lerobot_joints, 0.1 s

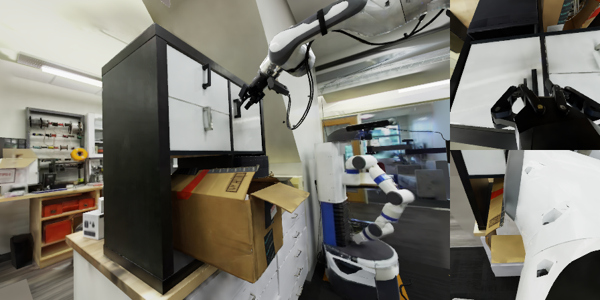R joints -1 5 -15 -91 10 148 -12, 741 -183 599, 79 -14 -60, 16 99 -1, 53. Camera 367 522 356, 57 -82 6, -82 -57 -5
{"j1.pos": -1.1, "j2.pos": 4.7, "j3.pos": -14.5, "j4.pos": -90.6, "j5.pos": 10.3, "j6.pos": 148.1, "j7.pos": -11.7, "grip.pos": 61}

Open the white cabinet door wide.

{"j1.pos": -1.1, "j2.pos": 7.5, "j3.pos": -14.6, "j4.pos": -87.7, "j5.pos": 10.6, "j6.pos": 149.2, "j7.pos": -10.4, "grip.pos": 60}
